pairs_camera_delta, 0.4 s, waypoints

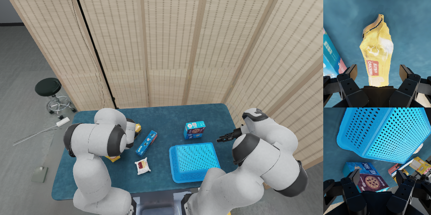R 395 215 1066, -73 36 57, -58 10 -81, 67. L -222 181 1228, 28 24 93, -81 -47 36, 76. Camera 1154, 1 -63 -78

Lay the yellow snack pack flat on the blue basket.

R: position x=-67 y=-51 z=+20 rotation rx=+15.0 ry=+3.6 rz=-36.5 grip=+18 | L: position x=+4 y=-2 z=+6 rotation rx=+0.3 ry=+0.1 rz=-0.7 grip=-4
